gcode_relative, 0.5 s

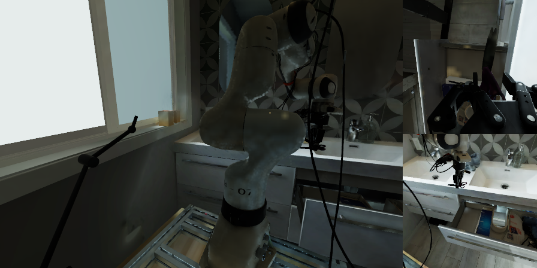R 548 -163 60, -21 7 -98, 96 22 -19, 45. Camera -429 -132 324, 83 52 -23, 53 -85 -1

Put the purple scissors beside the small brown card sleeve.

G91 G1 X54.5 Y42.4 Z2.8 A-0.1 B-1.8 C-1.6 S5.5
